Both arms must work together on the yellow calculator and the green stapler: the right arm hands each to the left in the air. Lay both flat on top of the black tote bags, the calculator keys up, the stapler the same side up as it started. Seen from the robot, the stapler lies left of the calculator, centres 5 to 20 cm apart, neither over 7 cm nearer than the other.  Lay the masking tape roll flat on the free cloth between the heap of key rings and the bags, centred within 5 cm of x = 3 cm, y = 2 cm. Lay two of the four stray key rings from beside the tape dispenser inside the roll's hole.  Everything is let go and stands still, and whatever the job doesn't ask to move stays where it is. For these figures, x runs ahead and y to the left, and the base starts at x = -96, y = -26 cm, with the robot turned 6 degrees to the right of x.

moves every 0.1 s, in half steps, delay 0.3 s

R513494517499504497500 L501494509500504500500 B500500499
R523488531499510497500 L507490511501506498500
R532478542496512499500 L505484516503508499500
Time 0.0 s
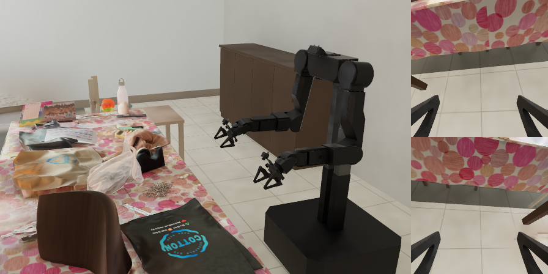C520 R515704776416552481469484594099e626682820 L557705646424554464468517593099e670681679

R536480544496512499500 L508480515502510501500
R534476543496512501500 L512480515499512497500
R534476543496512499500 L516480516499512496500
R536476544496512499500 L512474521501514498500
R534474543496512499500 L511472525500514500500
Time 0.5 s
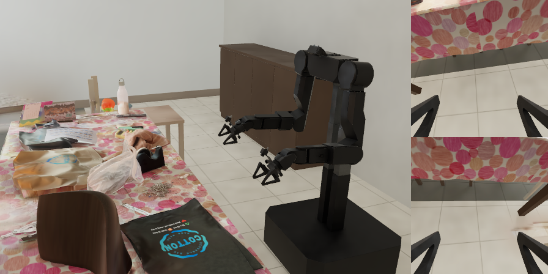C520 R522702786417554489479487597099e633682822 L556701652422556472477516596099e670681678

R534476543498512499500 L514472521499514497500
R534476543498512499500 L515474524501516498500
R536478544496512499500 L513472523500516500500
R536476544496512499500 L514474521499514497500
R536476544496512499500 L513474525501514498500
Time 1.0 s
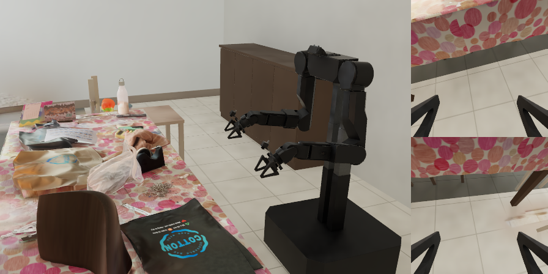C520 R531698798418557497489490599099e642682825 L557695660419557485491513599099e672680675

R534476543496512499500 L511472525501516498500
R536478545498512499500 L511472523499516497500
R534476545498512499500 L508470521498514499500
R536478544497512497500 L507468523500514500500
R534476543496512499500 L506466525501516498500
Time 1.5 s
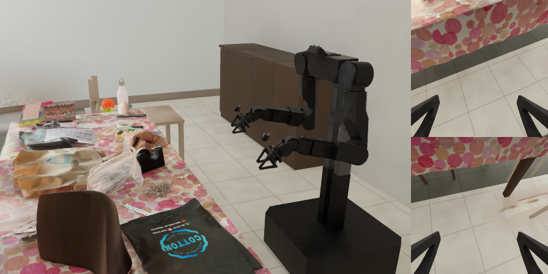C520 R539694809420560504500493600099e651680828 L559689668419559498506512599099e673679672

R536476545498512499500 L504462520498516499500
R536478545498514499500 L502460520499516502500
R536478545498514499500 L503464524499516502500
R534478543496512499500 L503466522498514499500
R536478544499512497500 L503464524500514500500
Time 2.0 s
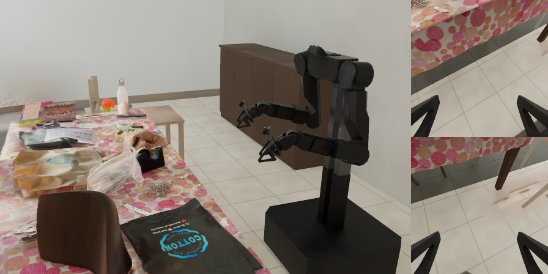C520 R548690821423563512512495599099e659678830 L560683677421560512521509597099e672677669

R536476545499512497500 L503462522499516502500
R536476545498512499500 L505466523498516499500
R535476547501512498500 L504466520498514499500
R536478545499512497500 L503464524499516502500
R533474547500512500500 L503466522499516502500
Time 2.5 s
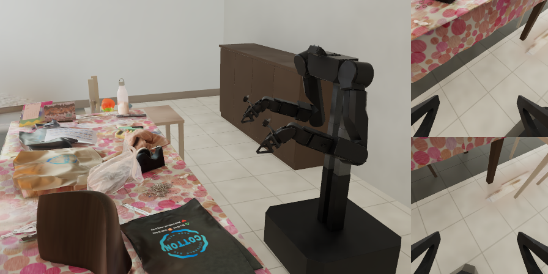C520 R557686832427566519523498597099e666676832 L561676685425562523535507594099e669676666

R534474551501512498500 L504468520498514499500
R532476549501512498500 L503468522498514499500
R530472550503512499500 L504466527500516500500
R533474547501510498500 L505468523500516500500
R532472551501510498500 L503466522500516500500
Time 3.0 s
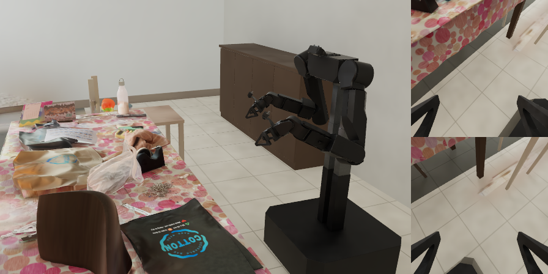C520 R566683844432569525534499594099e672673834 L561669693429561535548505588099e664674663

R534474551501512498500 L503468522498514499500
R530474550503512499500 L503468524497514501500e476474463
R533476547501512498500 L506468527500516500500e478470459
R532474549501512498500 L508472520496516499500
R532474549503512499500 L503470522500516500500
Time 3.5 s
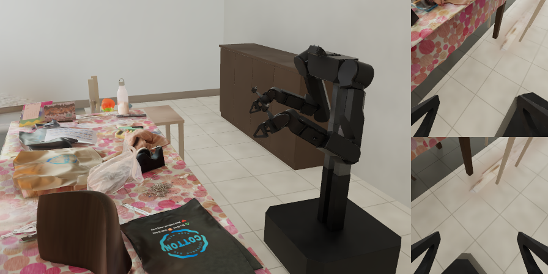C520 R574679855438572530545500590099e678669838 L562662702437561547561502580099e658671660

R530474548503510499500 L504470527500516500500e473470468
R531476546501510498500 L503472524500514500500e472466463
R519480532503506499500 L504484506496508501500
R515482526503506499500 L501490503498504499500
R517482527501506498500e510478527 L504490506501504498500
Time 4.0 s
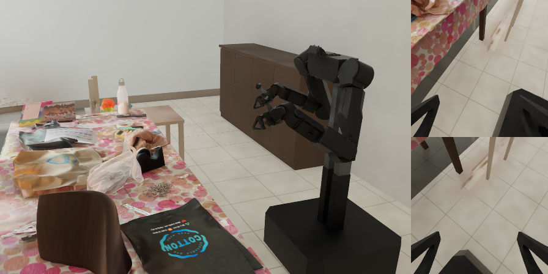C520 R583675866444575535554501584099e683665840 L564655710445562557572500569099e651666654

R517480531503506499500e515472530 L502486507500504500500e489470469
R510484520 L501490504e493468464
R506488513502500501500 L506494496494504500500
R508488513500502500500 L504494499
R511488516 L502490501500504500500
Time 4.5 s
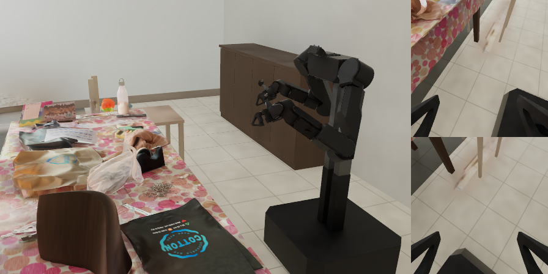C520 R587673873447576538559500581099e685661844 L564654713448562559575500566099e648662650

R506488515503502499500e507480523 L502490501e494480479
R508490515e508476526 L498492499e495476477
R503490511503500499500 L502496494498502499500
R504494508 L505494497
R501494504 L502496494
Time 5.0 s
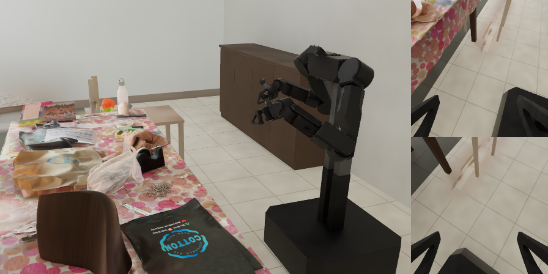C520 R590671876449577539562501579099e687658846 L564652714449562560576500565099e646658646

R499496502e503490511 L500498494
R499496502e503490511 L502498494
R497496501 L501498492
R494496498 L502498494
R496496499 L501498496
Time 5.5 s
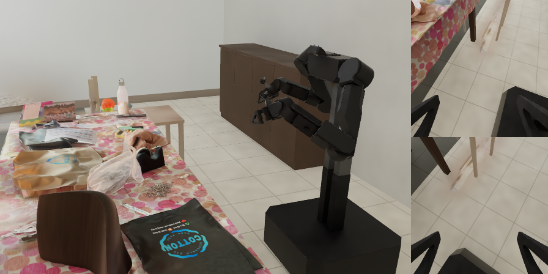C520 R591671877450577540563501577099e688657848 L564652714450562561577499564099e646657645

hold
hold
hold
hold
B505498502
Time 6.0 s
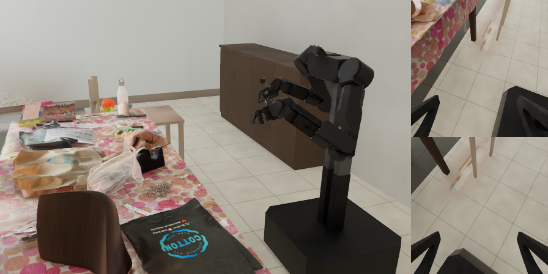C520 R590670877450577540562500578099e687656849 L564652714450562561577500564099e646657644

B509496505
B514495507
B518493508
B519493509
B519493509
B519493509
B519492509
B519492508
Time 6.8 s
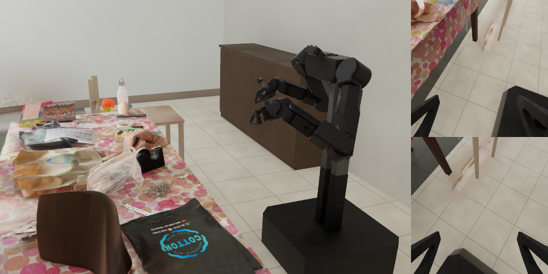C520 R584670876449577539561500579099e682656849 L560652712449562560576500565099e643657644

B519492509
B519492509
B519492509
B519493509
B519493509
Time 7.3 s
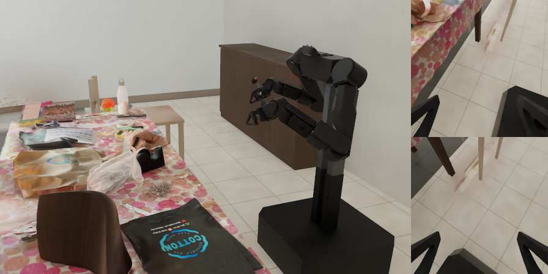C520 R575670874448577538559500580099e674656849 L555652709448562559574500567099e640657643

B519493508
B519492508
B519492509
B519492509
B519492509
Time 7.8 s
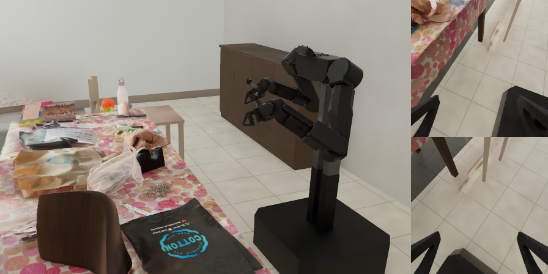C520 R567670871447577537558500582099e666656849 L550652706446562557573500568099e636657642

B519492509
B519492508
B519493508
B519493509
B519493509
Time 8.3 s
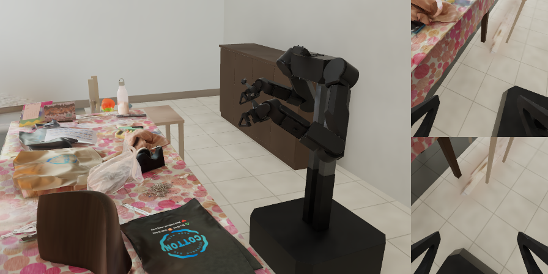C520 R558670869446577536556500583099e658656848 L546652704445562556571500570099e633657641

B518492509
B518492508
B518492508
B519492509
B519492509
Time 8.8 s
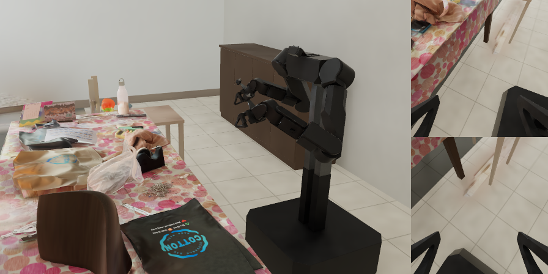C520 R550670866446577534554500584099e650656848 L541652701444562555570500572099e629657640

B519492509
B519493509
B519493508
B519493509
B519492509
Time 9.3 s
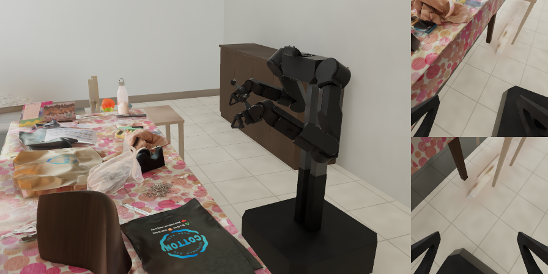C520 R541670863445577533552500585099e642656847 L536652698443562554568500573099e626657639

B519492509
B519492509
B519492509
B519492508
B519492508
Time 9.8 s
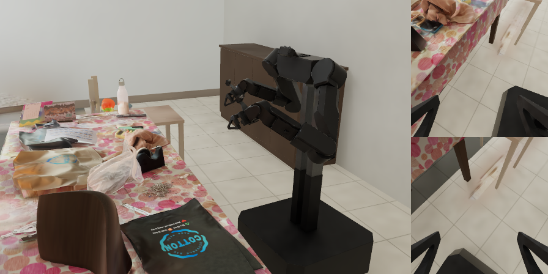C520 R533670860444577532550500587099e634656846 L532652694441562552566500575099e623657638

B518492508
B518492509
B518493509
B519493509
B519493509
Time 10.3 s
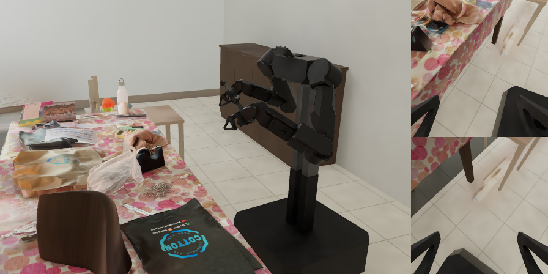C520 R525670857444577531548500588099e626656845 L527652691440562551565500576099e619657637

B519492509
B519492509
B519492509
B519492508
B519492508
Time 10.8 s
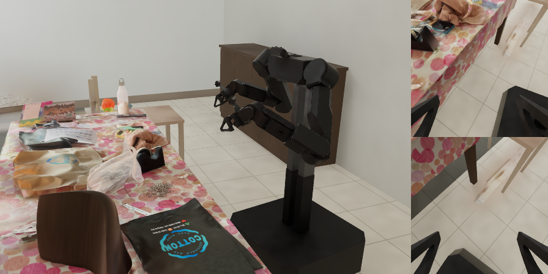C520 R517670853443577529546500589099e618656844 L523652688439562550563500578099e616657636

B519492509
B518492509
B518492509
B518492508
B518493508
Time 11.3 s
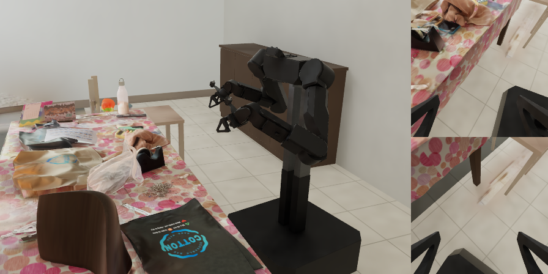C520 R509670850442577528544500590099e610656843 L518652684438562548561500579099e613657634

B519493509
B519493509
B519492509
B519492509
B519492508
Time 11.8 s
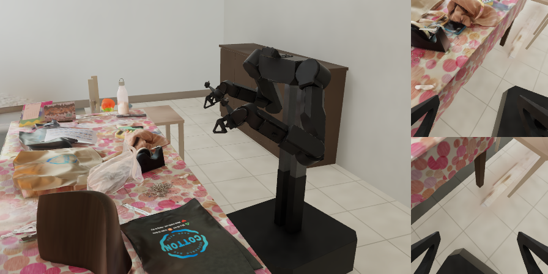C520 R501670846442577527542500591099e602656841 L514652681437562547560500580099e610657633

B519492508
B519492509
B518492509
B518492509
B518492509
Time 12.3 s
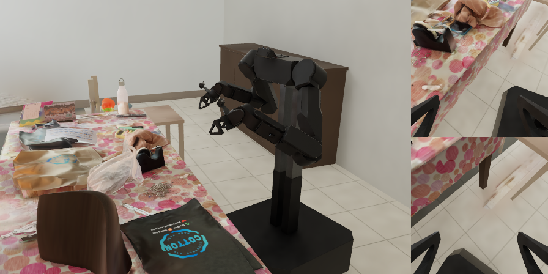C520 R493670842441577526540500592099e594656839 L509652677436562546558500582099e606657631

B518492508
B519492508
B519492509
B519492509
B519492509
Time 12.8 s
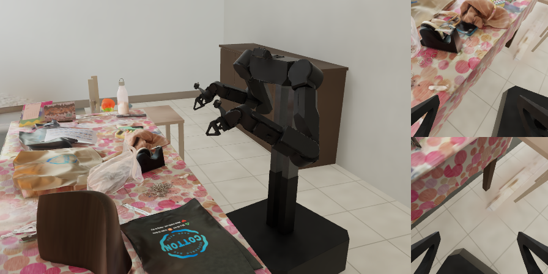C520 R485670838440577524538500592099e586656838 L505652674435562544556500583099e603657630

B519492509
B518492508
B518492508
B518493509
B518493509
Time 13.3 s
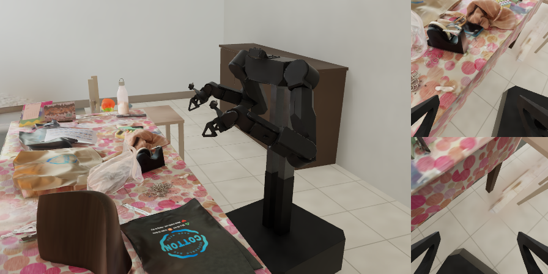C520 R477670833440577523536500593099e579656836 L501652670434562543554500584099e600657628

B519493509
B519492509
B519492508
B519492508
B519492508
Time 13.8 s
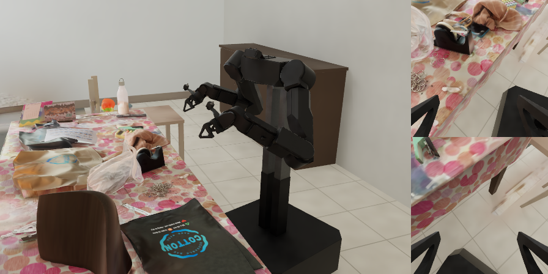C520 R470670829439577522534500594099e571656833 L497652666433562541552500585099e597657626

B519492509
B518492509
B518492509
B518492509
B518492509
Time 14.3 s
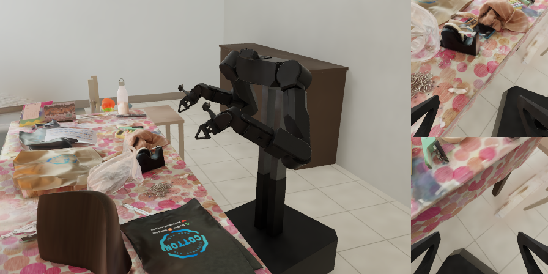C520 R462670824439577520532500595099e563656831 L493652662432562540550500586099e594657625

B519492509
B519493509
B519493509
B519493508
B519493508
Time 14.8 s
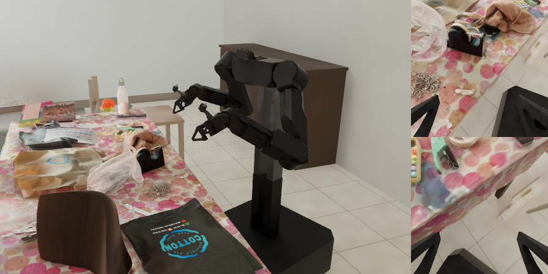C520 R455670819439577519530500596099e556656828 L490652658431562538548500588099e591657623

B519493509
B519493509
B519493509
B519494509
B519494508
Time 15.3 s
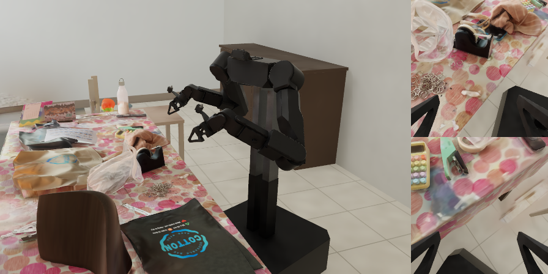C520 R447670815438577517527500596099e548656826 L486652654430562537546500589099e588657621

B519494508
B519494508
B519494509
B519494509
B519494509
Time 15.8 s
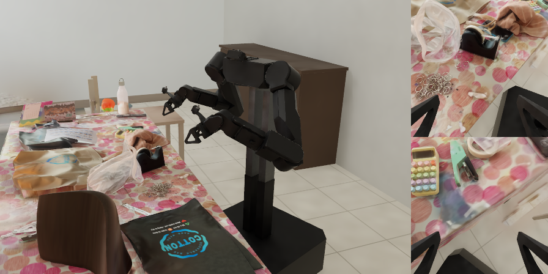C520 R440670810438577516525500597099e541656823 L482652650430562535544500590099e585657619

B519494509
B519494509
B519494509
B520494509
B520494508
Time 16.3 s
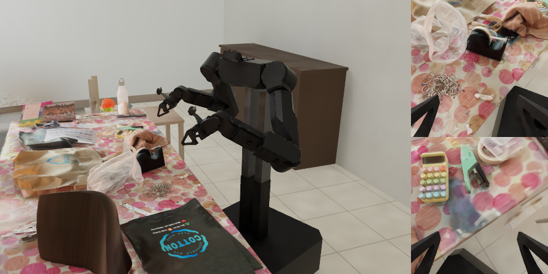C520 R433670804437577515523500597099e533656820 L479652645429562534542500591099e582657617

B520494508
B520494508
B519494509
B519495509
B519495509
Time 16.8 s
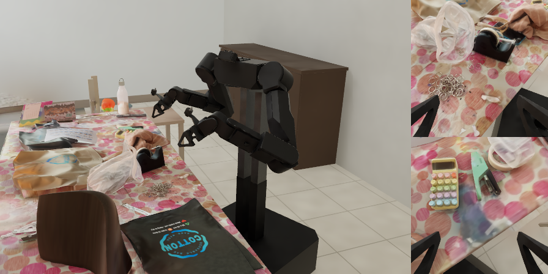C520 R426670799437577513521500598099e526656817 L475652641428562532540500591099e579657615

B519495509
B519494509
B519494509
B519494508
B520494508
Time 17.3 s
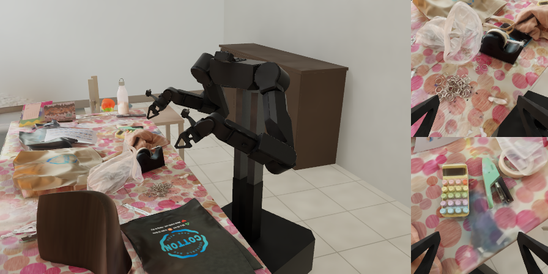C520 R419670793437577512519500598099e519656813 L472652636427562530538500592099e577657613

B520494508
B520494509
B520494509
B515496506
B510497504
